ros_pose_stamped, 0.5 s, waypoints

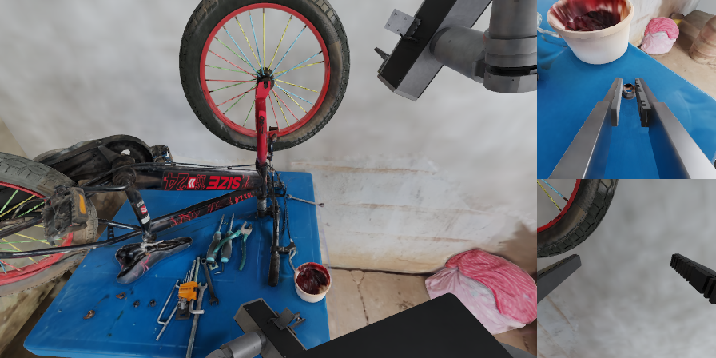R 583 -423 681, 94 -33 0, -12 -32 94, 92. L 395 -198 34, 30 -72 -62, -92 -38 0, 14. Base. Head -19 38. Camera 135 -19 748, 74 -26 -62, -32 -95 0
right_pose: {position: {x: 0.5834, y: -0.4235, z: 0.6813}, orientation: {x: 0.638, y: 0.301, z: 0.503, w: 0.499}}
right_gripper: {position: 0.0920}
left_pose: {position: {x: 0.3948, y: -0.1976, z: 0.0342}, orientation: {x: 0.750, y: -0.500, z: 0.360, w: 0.242}}
left_gripper: {position: 0.0137}
base: {forward: 0.0000, left: 0.0000, turn_left: 0.000}
head: {pan: -0.328, tilt: 0.668}

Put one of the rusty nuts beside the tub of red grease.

right_pose: {position: {x: 0.5834, y: -0.4235, z: 0.6812}, orientation: {x: 0.639, y: 0.301, z: 0.502, w: 0.499}}
right_gripper: {position: 0.0917}
left_pose: {position: {x: 0.3996, y: -0.2155, z: 0.0151}, orientation: {x: 0.745, y: -0.501, z: 0.361, w: 0.249}}
left_gripper: {position: 0.0115}
